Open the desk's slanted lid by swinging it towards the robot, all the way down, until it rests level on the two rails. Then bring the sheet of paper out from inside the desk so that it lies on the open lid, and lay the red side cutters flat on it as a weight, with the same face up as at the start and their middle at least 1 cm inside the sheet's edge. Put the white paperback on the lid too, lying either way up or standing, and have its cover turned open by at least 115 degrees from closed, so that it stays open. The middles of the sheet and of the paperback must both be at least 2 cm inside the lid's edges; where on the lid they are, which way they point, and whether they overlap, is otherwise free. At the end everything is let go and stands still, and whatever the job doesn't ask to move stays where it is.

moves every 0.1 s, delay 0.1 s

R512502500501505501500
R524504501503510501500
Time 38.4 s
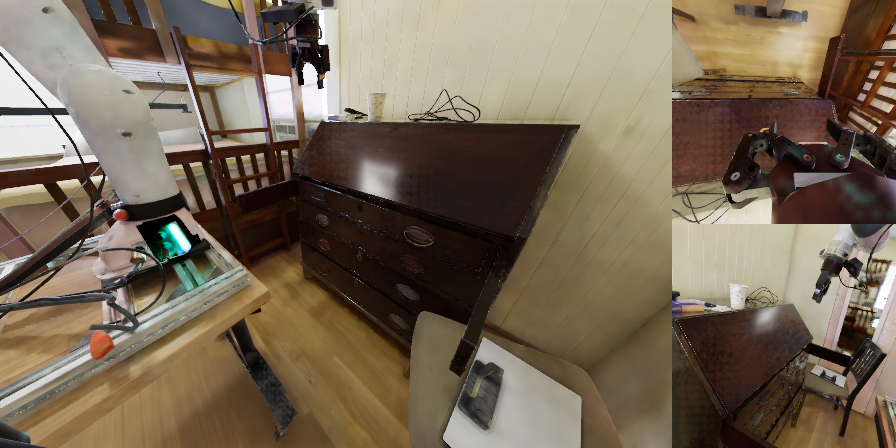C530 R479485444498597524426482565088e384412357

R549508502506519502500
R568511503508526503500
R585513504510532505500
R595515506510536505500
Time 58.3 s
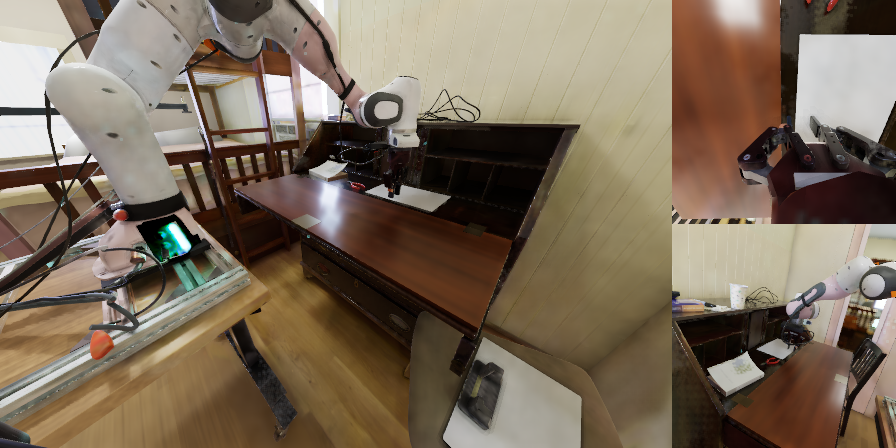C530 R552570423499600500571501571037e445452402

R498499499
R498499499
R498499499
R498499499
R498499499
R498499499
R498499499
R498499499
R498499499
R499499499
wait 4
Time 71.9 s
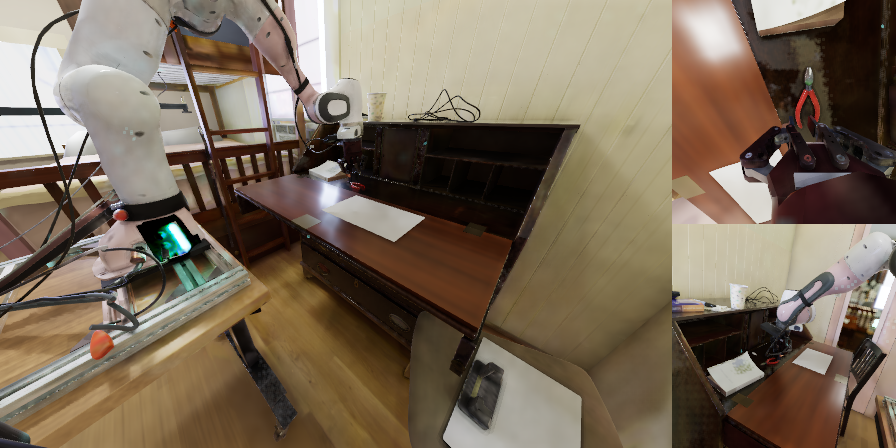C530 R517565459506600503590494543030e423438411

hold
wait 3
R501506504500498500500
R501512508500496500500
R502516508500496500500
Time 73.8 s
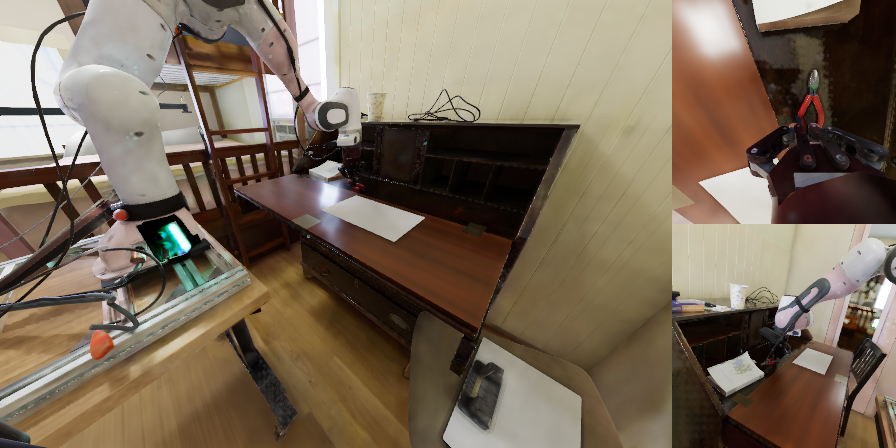C530 R517571461507600503588493546008e425441413

R500508501500500501492
R499508501500500501492
R499508500
R499508500
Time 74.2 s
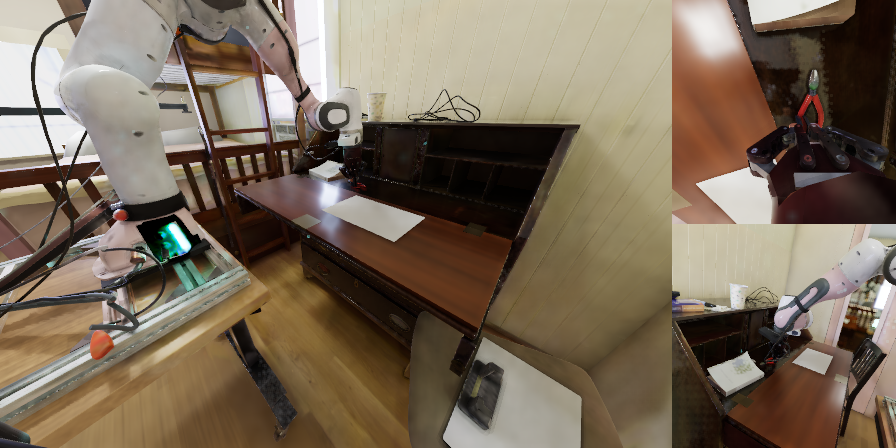C530 R518571461507600504588492546008e425441413

R499508500
R499508500
R499508500
R499508500
R499508500
R499508500
R499508500
R499508500
R499508500
R499508500
R499497498
R499487495
R499479488
R498471482
R497471461
R493475442
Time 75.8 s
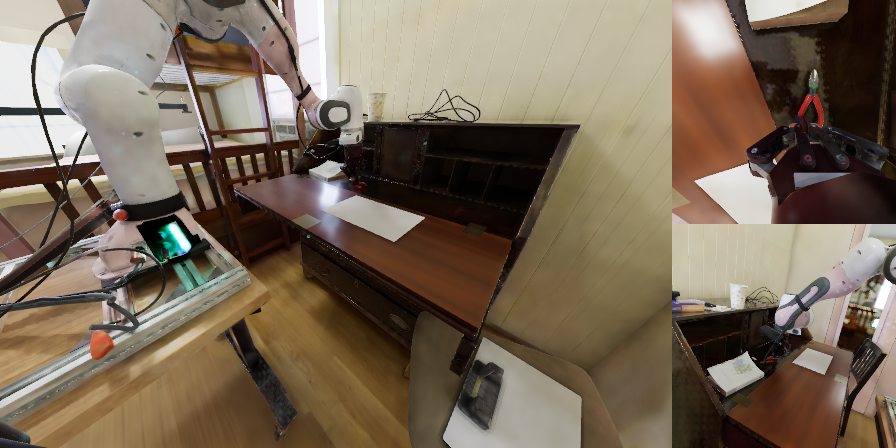C530 R520569460508600504588491546008e425440412

R490482420498499503492
R488487407499499503492
R487489401
R487490401
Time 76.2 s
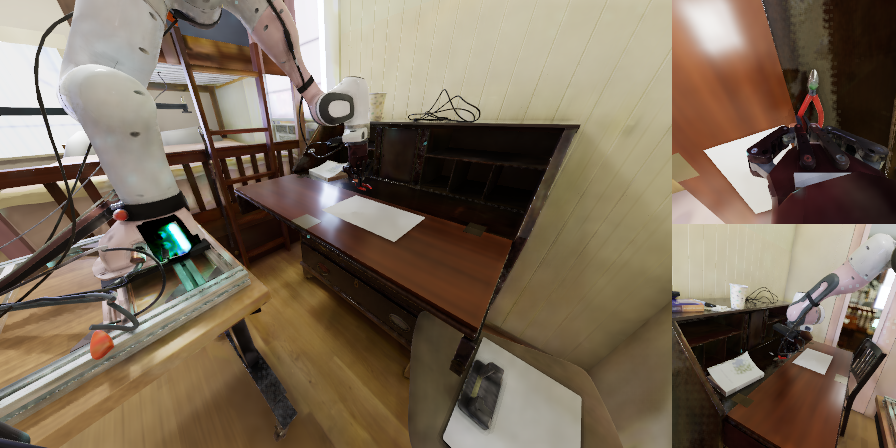C530 R521566439506600503589493546008e425435405

R485490406
R485490411
R485491425
R486491436
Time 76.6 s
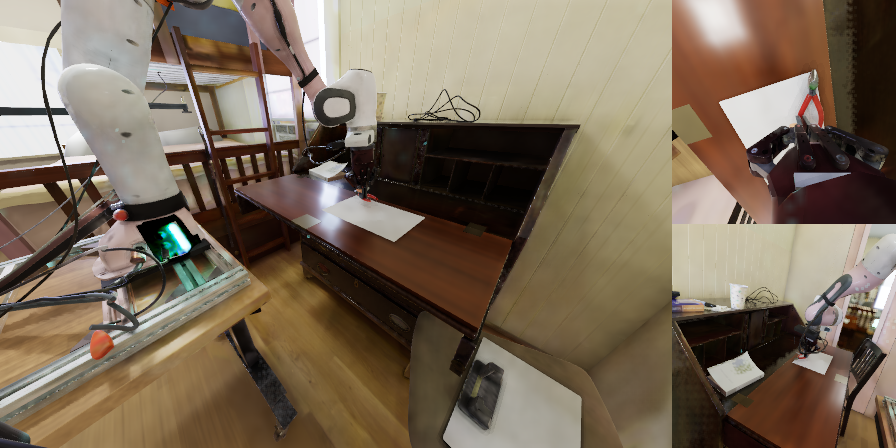C530 R521566410505600502588495546008e426429395

R487497454
R488503468
R490508481
R491511488
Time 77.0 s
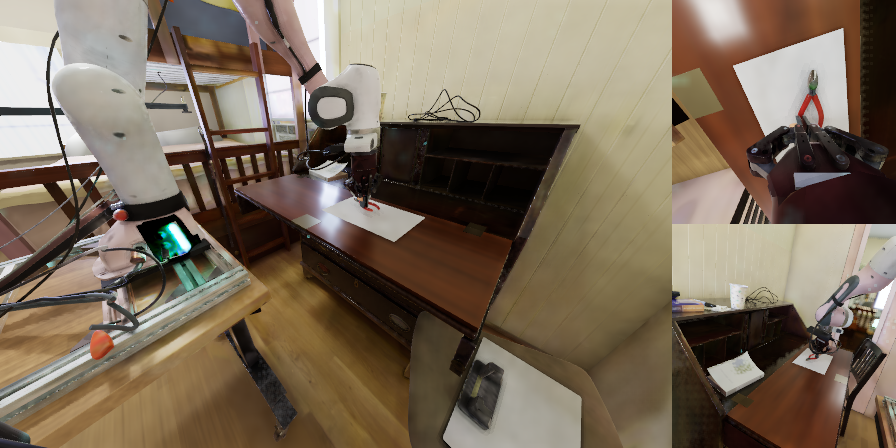C530 R520567394505600503588495546007e426427389

R493512495
R495513498
R496509499500500499520
R497505499500500499520
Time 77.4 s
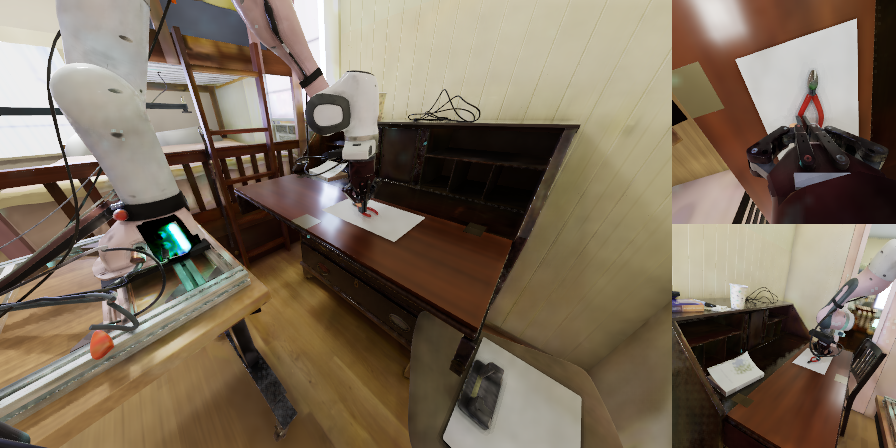C530 R519570393505600503588494547008e427428389

R497503499500500499520
R496503499500500499511
R496501499
R496500498
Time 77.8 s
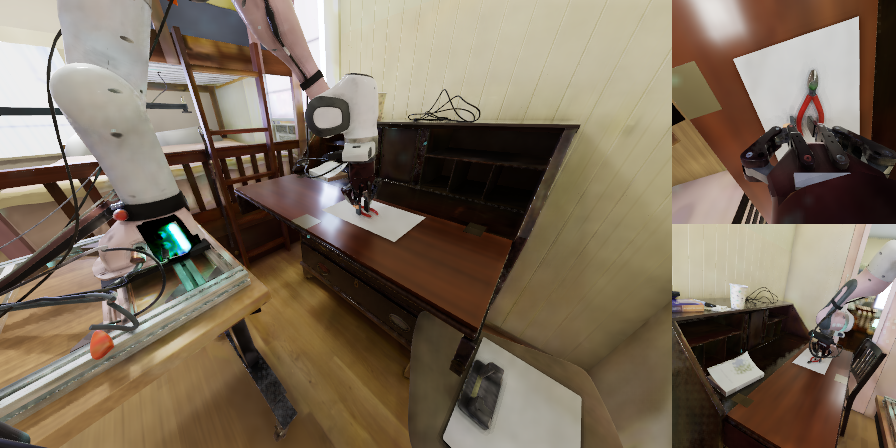C530 R519571393506600503588494547028e428429390

R496500498
R497499499
R497498500
R498498501
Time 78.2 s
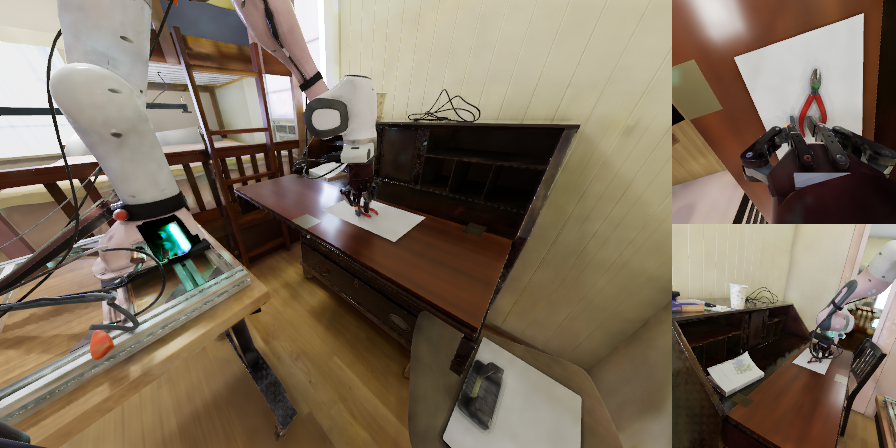C530 R518572392506600503588493547028e428429390

R498497501
R498497501
R498498501
R499498501
hold
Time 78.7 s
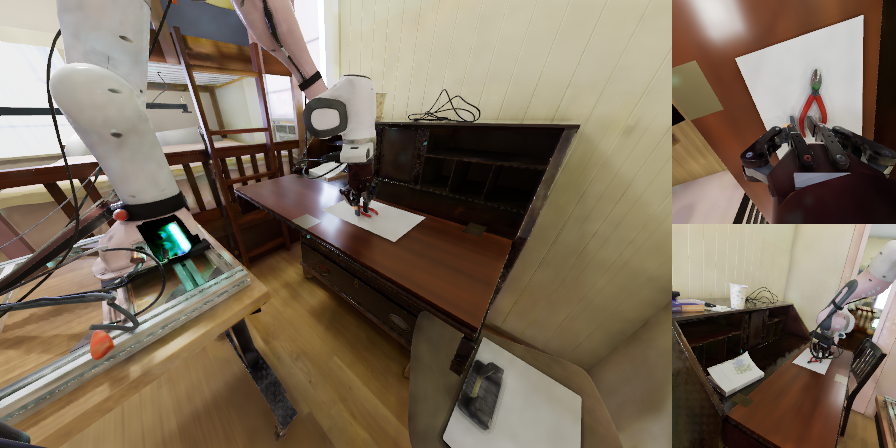C530 R518571392506600503588493547028e428428389

hold
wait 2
R500487500
R500474500
R498460505
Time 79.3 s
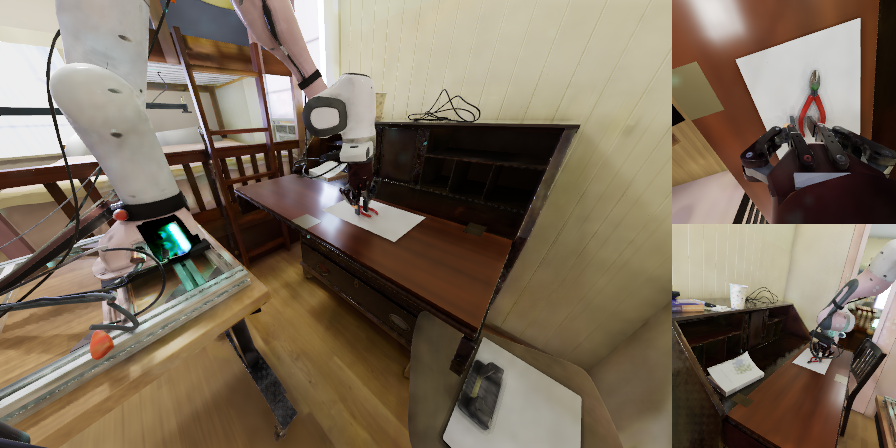C530 R518570393507600504588492547028e426427389

R494450509
R484456534498500503505
R477465555498500503505
R471478575498499503509
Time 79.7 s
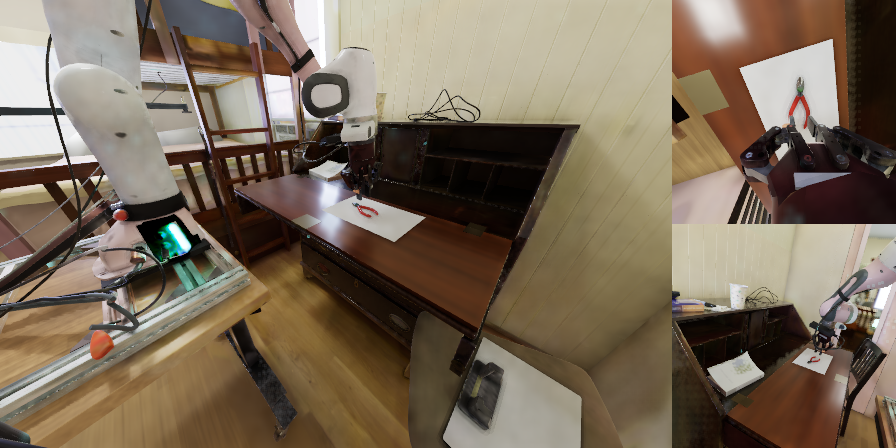C530 R519558398508600505587490548031e420423386

R469487584497499503505
R469492586496499503509
R472493586496499502505
R476491586495499502510
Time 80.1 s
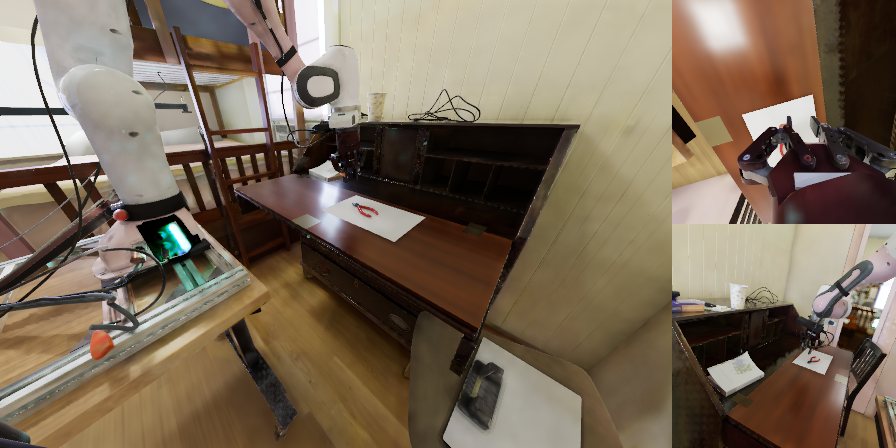C530 R510553425507600507586491550040e414421388

R479490586495499502506
R482491586495499501510
R485494587494499501505
R486498587493499501509
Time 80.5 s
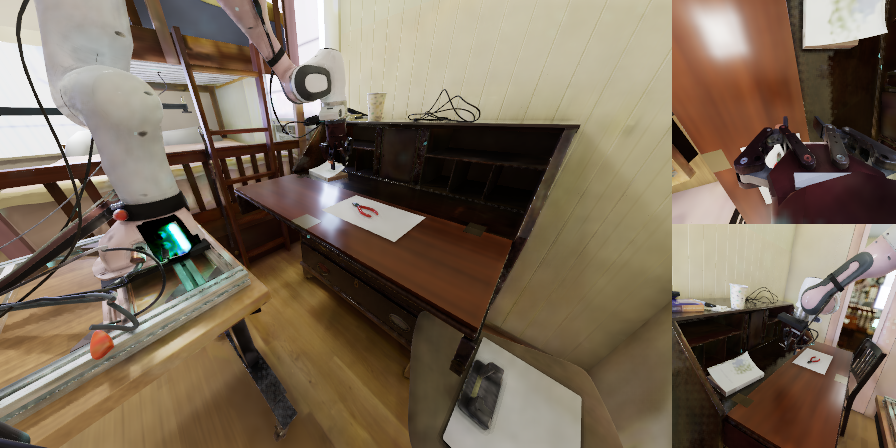C530 R500548452505599509584491553051e411422394

R487500589493500500505
R487501590493500500509
R487501591493500499505
R488501589493499499509
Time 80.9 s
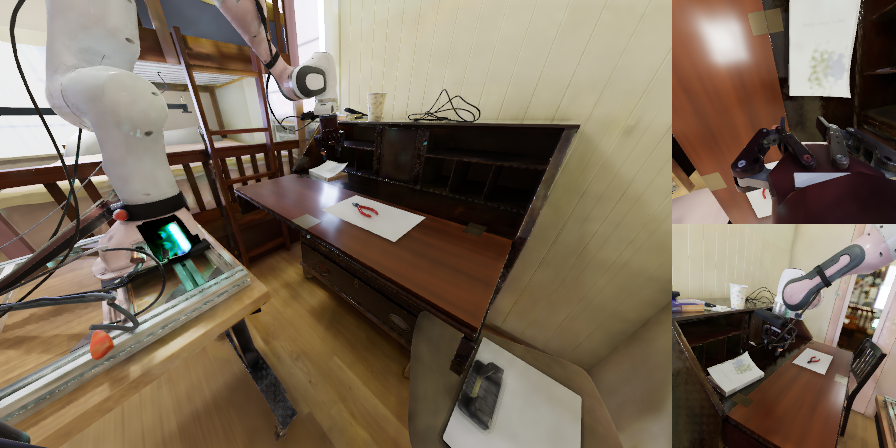C530 R493545479504600509583492555061e410426403

R490501587493499499505
R498508573493500499506
R505514561493501499500
R516525547494502499500
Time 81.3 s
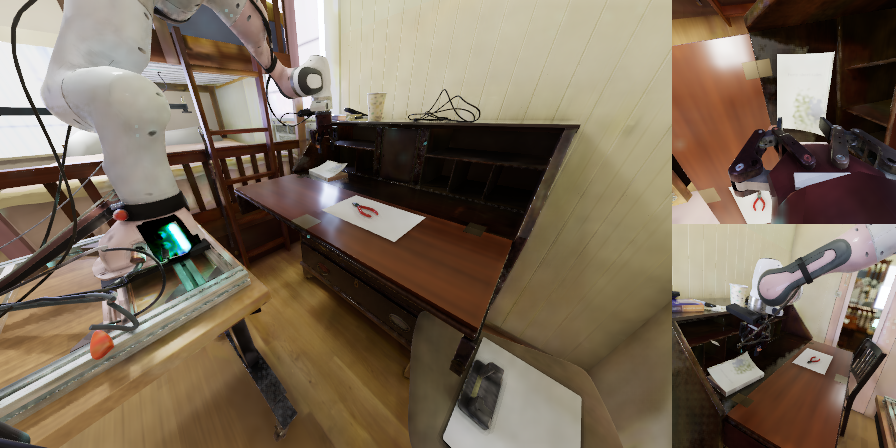C530 R487542504503600508581493558069e411434414

R523532538494502499500
R524535531495502499500
R522534526496502500500
R515526519496502501500
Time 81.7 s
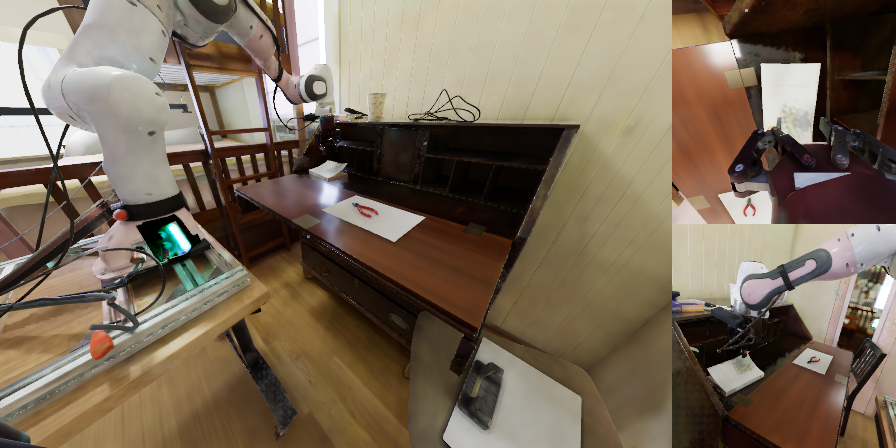C530 R492548513505600506581493558070e414443422

R508518514496502501500
R503512510497502501500
R500508508497502501500
R498508505497502501500
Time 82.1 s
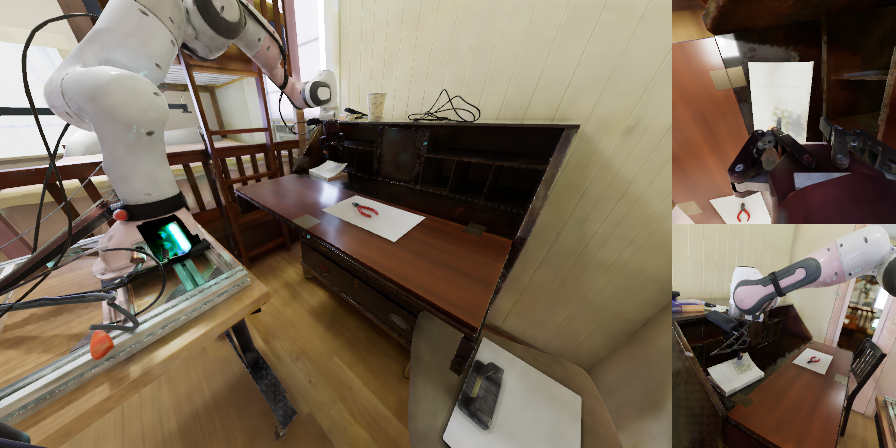C530 R495551516505600505581493558070e417449426

R498509504497502501500
R499508504498502500500
R500506505
R501502503
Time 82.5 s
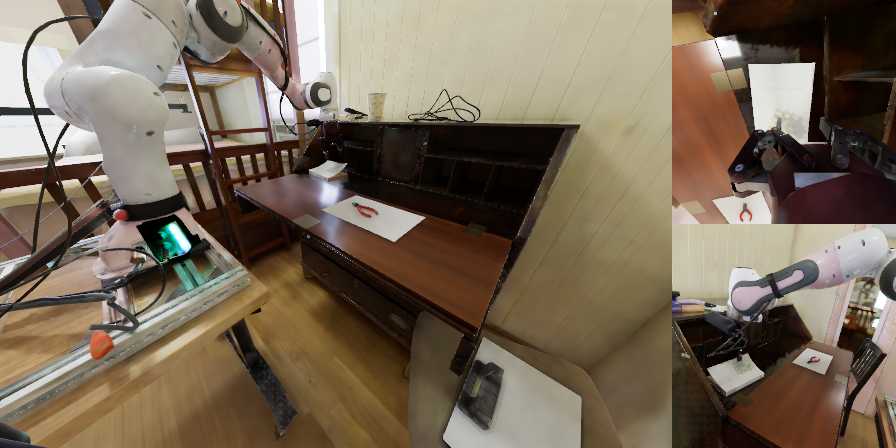C530 R495553517504600503582495557070e417451427

R500499502
R500497500
R500497499
R499498498
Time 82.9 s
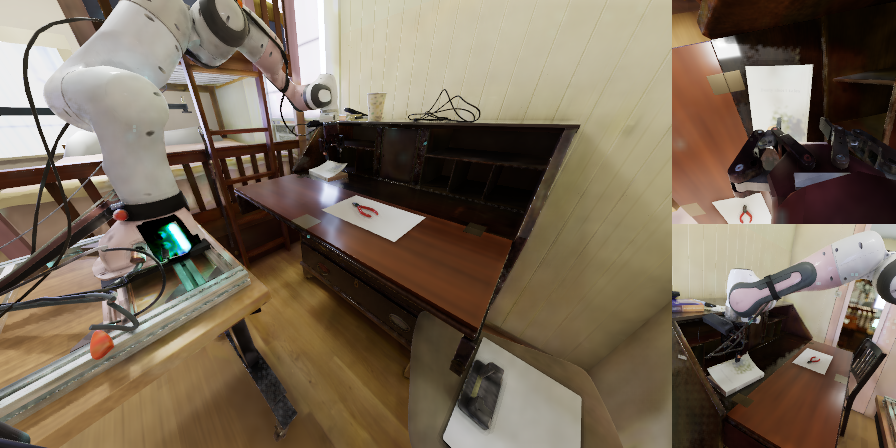C530 R495554518504600503582495556070e418452428

R499499497
R499499497
R499499497
R500499497
R499499497
R499499497
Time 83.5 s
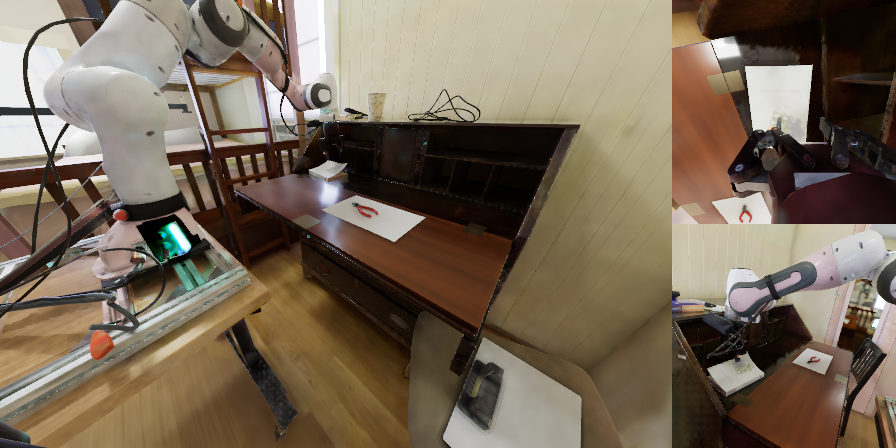C530 R495553518504600503582495556070e418452428

R499499497
R499500498
R499499498
R499499499
R499498499
hold
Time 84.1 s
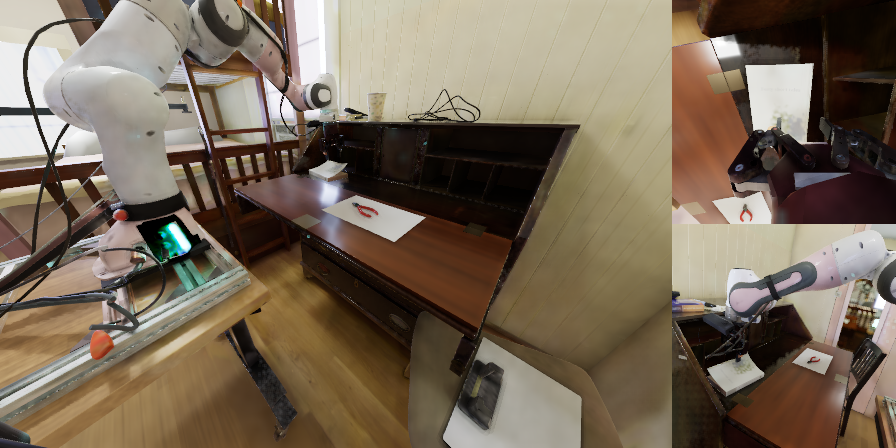C530 R495554517504600503582495556070e417452428

hold
hold
hold
hold
